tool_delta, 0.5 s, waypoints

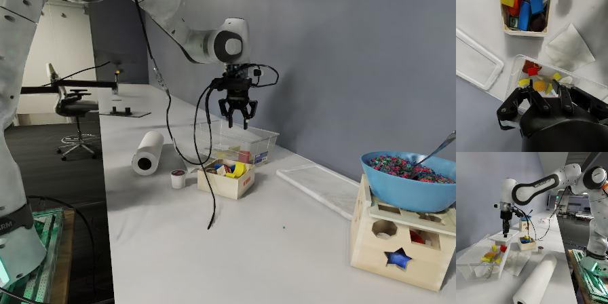R 45 211 925, 7 100 7, -92 3 39, 54. Camera 362, 1 32 95, 100 -4 0

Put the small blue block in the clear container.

R692486493493509451499
